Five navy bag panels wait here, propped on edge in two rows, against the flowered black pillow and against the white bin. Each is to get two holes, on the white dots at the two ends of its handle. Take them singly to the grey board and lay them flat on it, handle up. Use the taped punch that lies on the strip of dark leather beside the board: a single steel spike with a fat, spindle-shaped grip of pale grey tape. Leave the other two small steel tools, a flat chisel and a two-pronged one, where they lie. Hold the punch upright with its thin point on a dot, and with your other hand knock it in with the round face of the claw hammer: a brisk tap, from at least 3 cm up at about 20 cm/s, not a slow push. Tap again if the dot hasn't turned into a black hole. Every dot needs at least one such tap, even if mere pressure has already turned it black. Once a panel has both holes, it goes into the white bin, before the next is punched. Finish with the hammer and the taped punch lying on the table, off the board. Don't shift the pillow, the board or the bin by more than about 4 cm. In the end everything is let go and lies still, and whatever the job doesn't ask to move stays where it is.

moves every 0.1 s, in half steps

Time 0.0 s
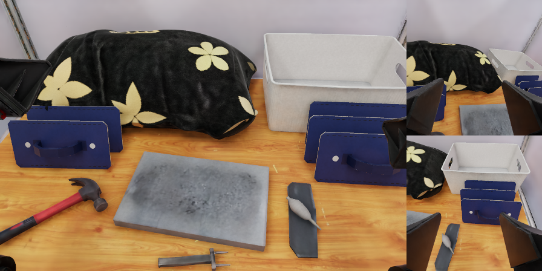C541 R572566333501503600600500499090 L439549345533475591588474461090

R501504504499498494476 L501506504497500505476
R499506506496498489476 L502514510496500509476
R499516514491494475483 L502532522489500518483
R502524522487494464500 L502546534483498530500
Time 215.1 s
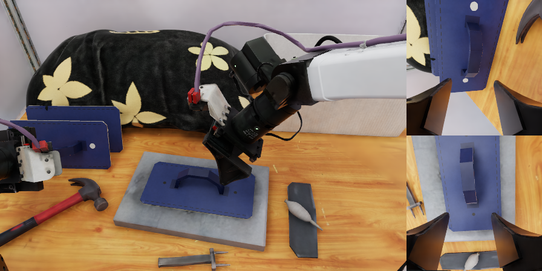C541 R507614355440579513526504596065 L410614366534554577509579440065

R457502508512486518500 L505504513525516512500
R461506507509486517500 L504502511522514510500
R462512505506488513500 L504504509522512508500
R466516504504490511500 L501508508520510507500
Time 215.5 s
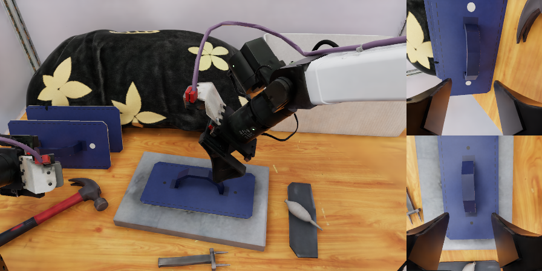C541 R504613356435575513522502598065 L410616367536550579503584446065

R468518502504492509500 L503510506518510507500
R476516500504492509500 L503502506515508505500
R480510500503494507500 L503494506513506504500
R482508501503494507500 L503492506510506500500
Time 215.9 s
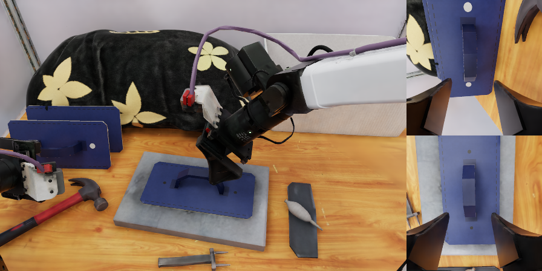C541 R502615356434574513521502598065 L410617368536547581499587450065

R484508501501496506500 L505494503506504499500
R484508499501496506500 L504500499
R486508499501496506500 L506500499
R487508498501496504500 L506502499
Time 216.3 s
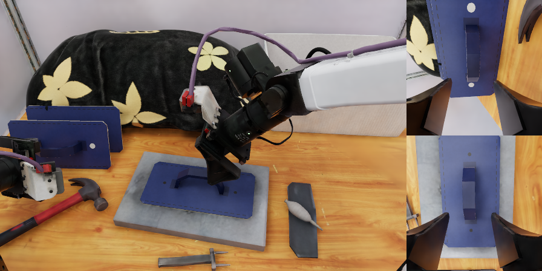C541 R501615356433573513520501598065 L410617368537545581499588452065

R492504499 L504502497
R494500501
hold
hold
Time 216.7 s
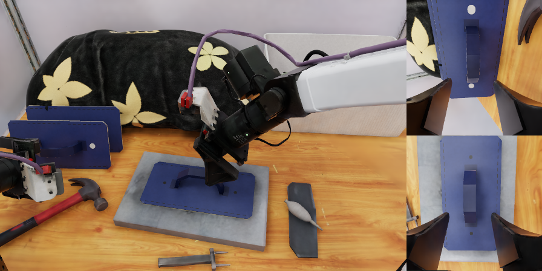C541 R500616356432572512519501598065 L411616368538544581499588452066

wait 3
R498504502 L501502504
R494508503 L504500509502500500500
R483518507500498500500 L508502523
R476524511 L510502533506498497500
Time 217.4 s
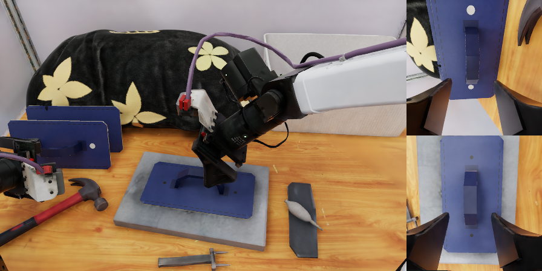C541 R499618356432573511518502598065 L412617369539544581499588452066

R476520511 L508500531504496497500
R476514513 L502498530506492499500
R476504513 L497494529507492503500
R478502514 L497500527505492503500
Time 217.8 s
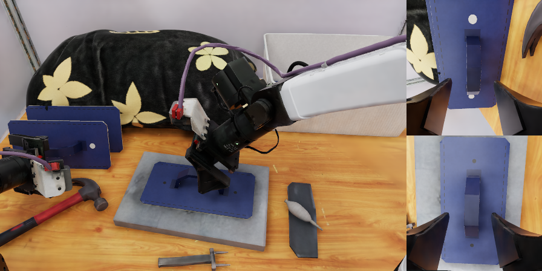C541 R496621356432573509516502599065 L414618372541543581500588453066

R480504512 L496502523502492502500
R482504513 L494500521504492501500
R484504513 L495500519504492501500
R484504513 L497504519502492502500
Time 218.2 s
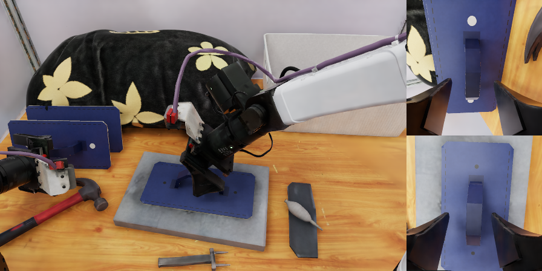C541 R493623356431572508514502599065 L414620375541542581500589454066

R488502512502506500500 L497502517503492504500
R492498514502506500500 L494498513503492504500
R497496515502506500500 L492494510503492504500
R497492517504506499500 L491494508502492502500
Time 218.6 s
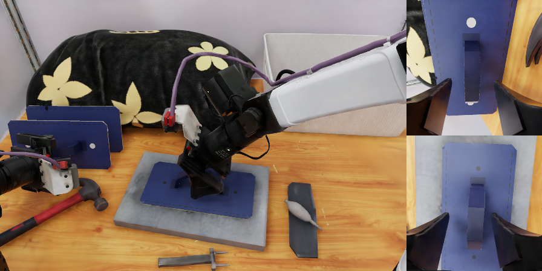C541 R492625355432573507514503599065 L415621376540542581500589454066

R497492517504506499500 L493496505500494502500
R497492517504506499500 L493496505500494502500
R497492515504506501500 L495498505
R496490513502506502500 L495496505
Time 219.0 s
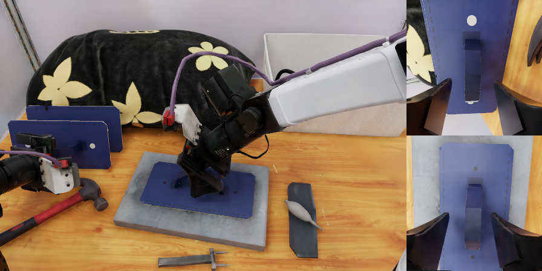C541 R492624356432573509516502599065 L414621376538542582500589454066

R498492509 L497496505
R499494504 L496496503
R500496502 L498496502
L500496502
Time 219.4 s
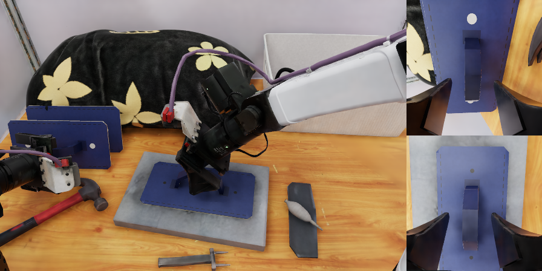C541 R492624357432572511517502599065 L414621376537543582501589454066

L500496502
R500498500500500500460 L500496502502500500460
R500498500500500500460 L500496502502500500460
R500498500500500500460 L500496502502500500460
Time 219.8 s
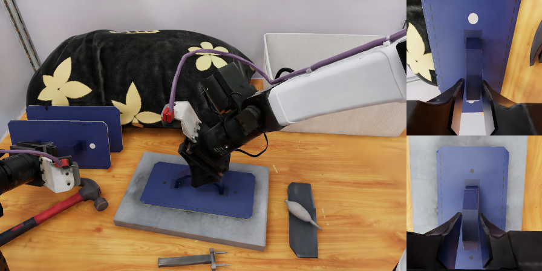C541 R492624357432572511517502599025 L414620376537542583501589454025

R500498500500500500472 L500498502500500500472
R500500500500500500477 L500500500500500500477
R500500498500498500481 L500500500500502500481
R500500498500498500481 L500500500500500500481
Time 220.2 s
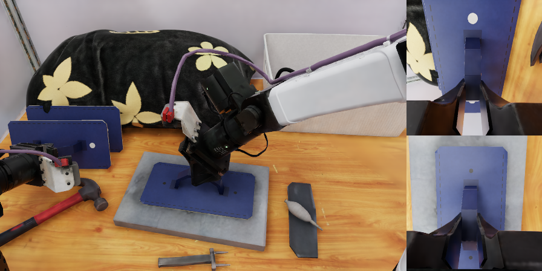C541 R492624357432572511517501598020 L414620376537542583501589455020

R500500498500498500481 L500500500500500500481
R504490499 L501494494
R508480499 L501486486496502501490
R520456498 L500470465492502501490
R528432495 L499454451490502502490
R536410495 L500446443488504502490
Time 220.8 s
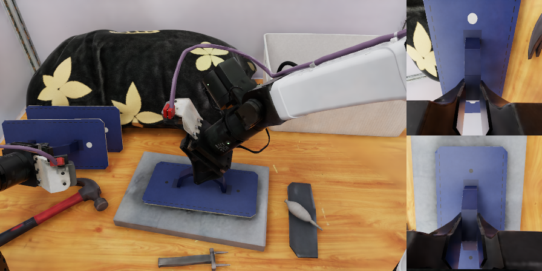C541 R494620357433574510518502598020 L414615372536543583500589454020

R540394497 L501448439482506499490
R533410492 L507472442479508496490
R528436485 L513490449477510494490
R520468478496494499490 L517508462480510493490
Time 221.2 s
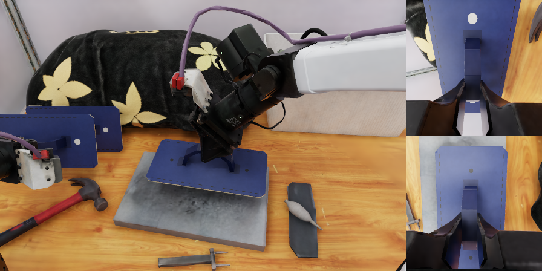C541 R497608359432572513519500598020 L412608365534548581500586449020

R514486479496494499490 L516508477487510494490
R509488484 L512498490495508497490
R506484489 L510486498502508500490
R504482491501496504490 L507480503506506499490
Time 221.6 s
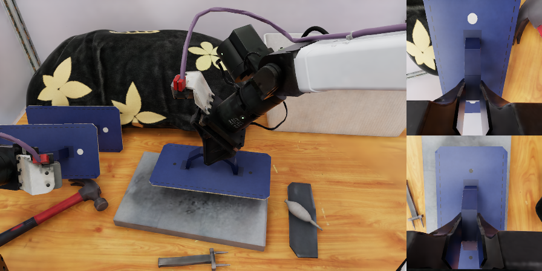C541 R498608358434574511518502598020 L413611363536552577501583444020

R502482491501496504490 L507478503506506501490
R503482493501496504490 L505478505506506501490
R501488496 L503484504504504499490
R500494498 L502494502
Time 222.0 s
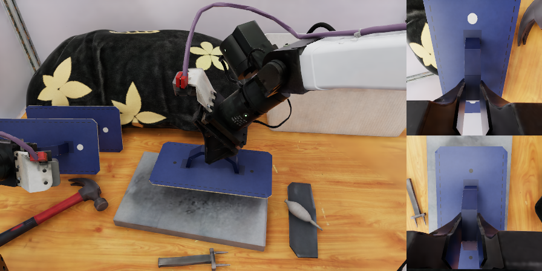C541 R499606357432573510517502599020 L414608364538550578499584446020

hold
L502506498
L500506500
L500506500
R509496502502504502490 L504504499
R519494503502508502490 L510502498496500501490
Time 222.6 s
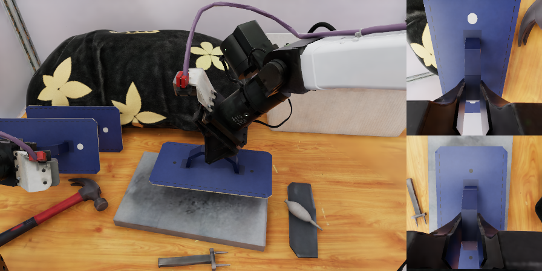C541 R499606357432572510516501599020 L414608363539550578499584446020

R542484504505516503490 L522500496488502502490
R564482502505522503490 L529500495482500503490
R581484499503528504490 L539494493474498505490
R589488500503532504490 L541494490471494507490
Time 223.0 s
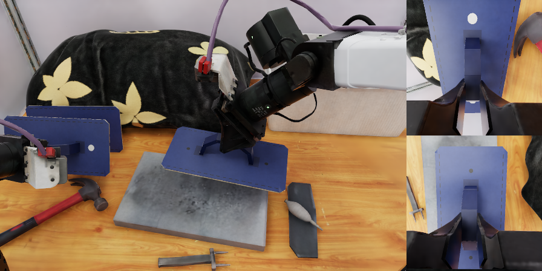C541 R506600358430569519524497597020 L420607363543554573495582442020

R591492499500534502490 L540498486465490509490
R591496497498536502490 L536504485463486509490
R589496498498536500490 L532508484461484509490
R591500497496536501490 L530508486459484510490
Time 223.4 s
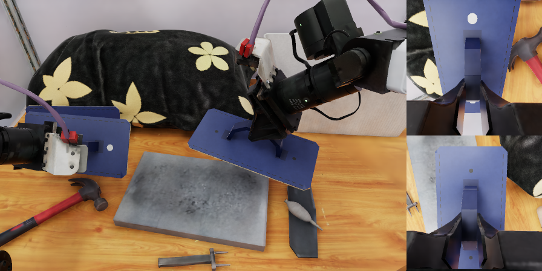C541 R521593359432564535541493591020 L432603362545565561490572431020

R591502495496536501490 L530510486459484512490
R593504497494536501490 L530504486461484511490
R590506493494534501490 L532502486464484513490
R588504494494532503490 L532498484466484512490
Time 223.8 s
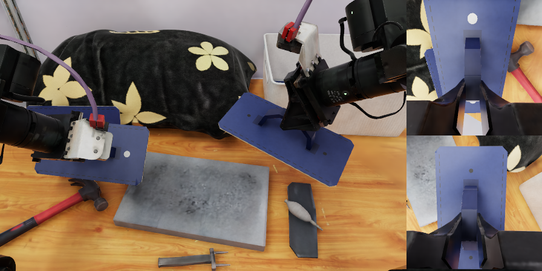C541 R534588361437561548555491583020 L440604360544576548487558420020

R584506492493532503490 L534496486468486512490
R582504493493530505490 L534500486466486512490
R580504493493528505490 L534504486468488512490
R580500495495528507490 L536506487470488514490
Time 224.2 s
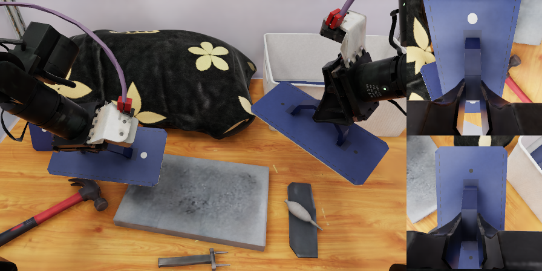C541 R550584361447558562571491570020 L450602359541585533485542411020

R576498504497526507490 L536512487472490513490
R572492513499524506490 L538514487474490513490
R561492533501522506490 L539516491476490513490
R557488553503522506490 L539516493480490512490
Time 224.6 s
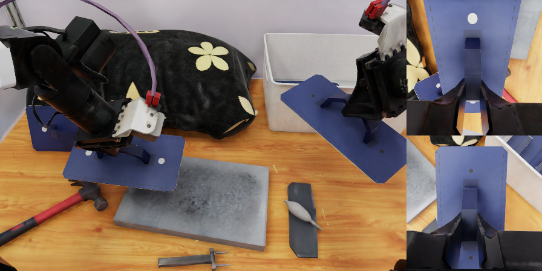C541 R561582362454556569580493559020 L458603358539589522483531406020

R554490571503522507490 L542516494480492512490
R557492585503524507490 L542516494482492512490
R560486593505526507490 L544516494482492512490
R560480595509526506490 L545516492482494512490
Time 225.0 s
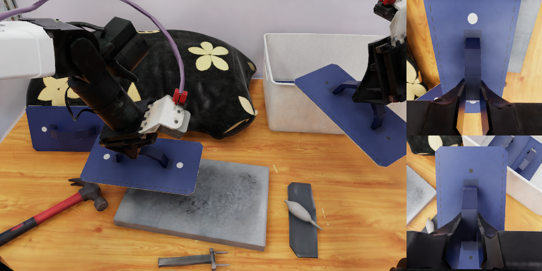C541 R570580372461555574587495550020 L469606358537592512482520404020

R563478596511528506490 L545516492480494512490
R569482595511532504490 L547516491479494510490
R571484595509532504490 L547518489478496510490
R573484596509534504490 L548518485477496508490
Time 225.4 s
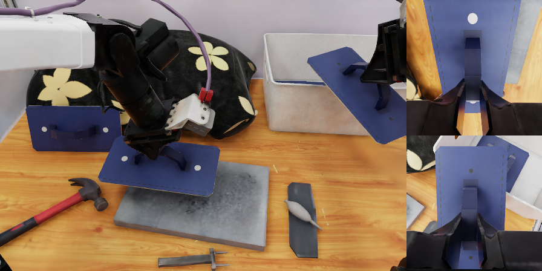C541 R578577383468552579592496540020 L478608359535594504482511402020

R575484598509534504490 L550518483475498509490
R575484596509536504490 L549516481475498509490
R577484596511536504490 L549516479475498509490
R578484593511536502490 L549516477475498509490
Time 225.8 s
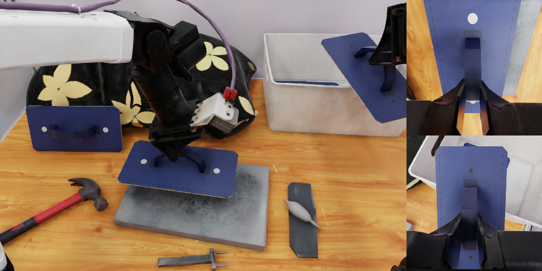C541 R586574395477549584596498528020 L487610360534594495481502402020

R578484593511536502490 L542520476475498509490
R581484595511536502490 L536522477478498510490
R581486595511538504490 L522530478481498510490
R580488593509538504490 L512534477485498509490
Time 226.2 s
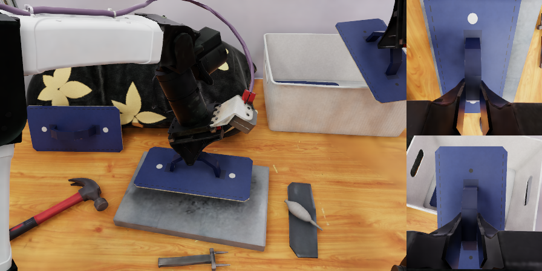C541 R595572407487546588599499515020 L494614359533594487481494402020

R580488593509538504490 L500538480489498508490
R580486591509538504490 L497542486491498508490
R578488591511536504490 L496544489493498507490
R574492592509534504490 L494550487493498507490
